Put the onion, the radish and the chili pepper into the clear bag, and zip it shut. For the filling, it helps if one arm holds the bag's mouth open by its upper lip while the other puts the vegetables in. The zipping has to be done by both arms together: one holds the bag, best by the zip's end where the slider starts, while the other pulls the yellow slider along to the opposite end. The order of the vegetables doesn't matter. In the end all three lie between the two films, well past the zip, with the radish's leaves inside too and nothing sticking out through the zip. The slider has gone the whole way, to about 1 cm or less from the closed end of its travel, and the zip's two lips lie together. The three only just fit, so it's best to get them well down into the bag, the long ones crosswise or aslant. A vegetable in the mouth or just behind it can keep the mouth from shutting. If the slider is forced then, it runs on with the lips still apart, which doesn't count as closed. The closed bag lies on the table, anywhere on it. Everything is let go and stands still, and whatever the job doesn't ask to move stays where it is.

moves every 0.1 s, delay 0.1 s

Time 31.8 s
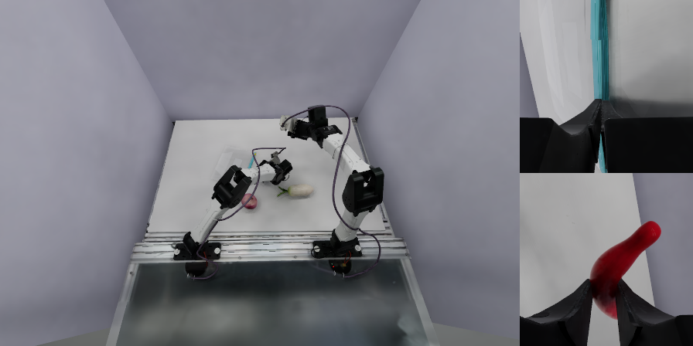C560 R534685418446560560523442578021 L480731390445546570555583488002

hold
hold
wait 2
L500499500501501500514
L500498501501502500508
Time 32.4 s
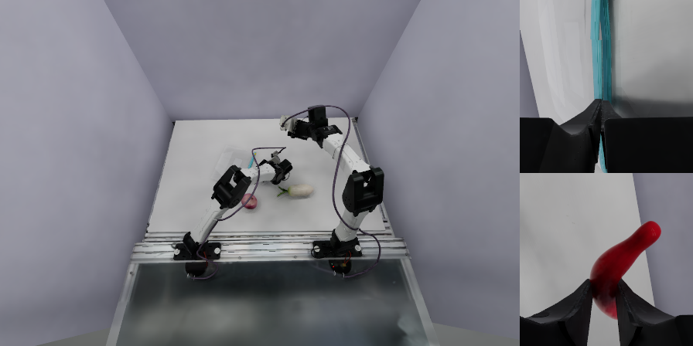C560 R534685418446560560523442578021 L480731390445546570555583488003

L501492501501502500518
L504486502501502500509
L506482502501502500520
L507480502500502501513
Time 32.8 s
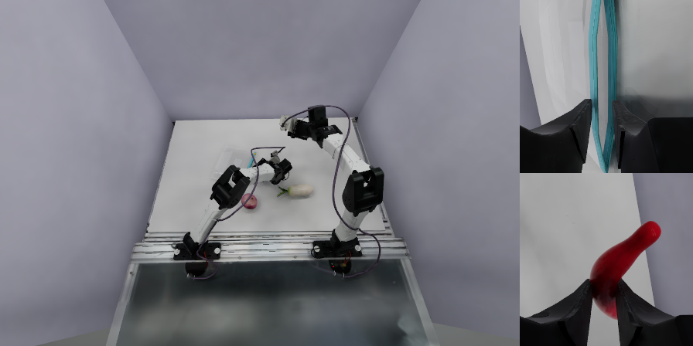C560 R534685418446560560523442578021 L480729390446546570556582489022

L506483502500501501509
L505487502
L503492501
L502495500
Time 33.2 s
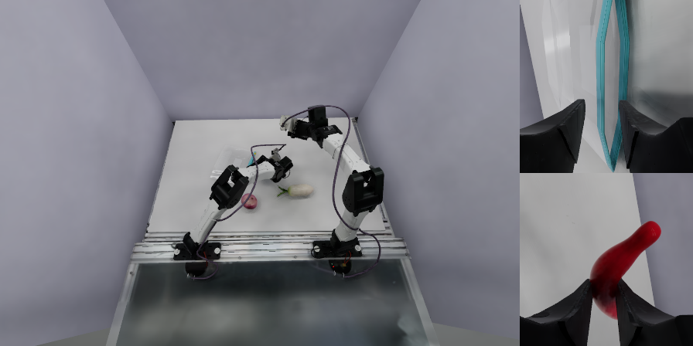C560 R534685418446560560523442578021 L481726390446546570556582489033

L503496501
L504496501
L504496501
L502498501
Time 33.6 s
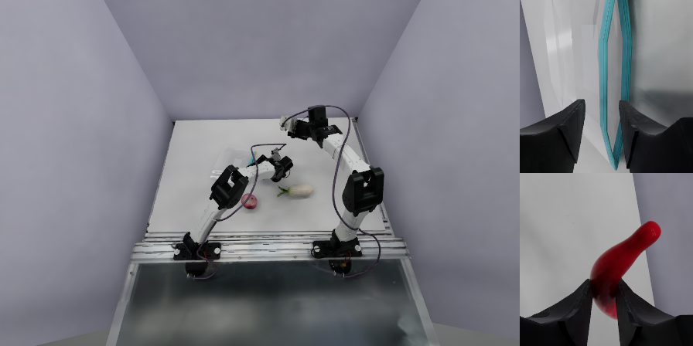C560 R534685418446560560523442578021 L481725391446546570556582489033

hold
hold
hold
L496503501500502501500
L492506503
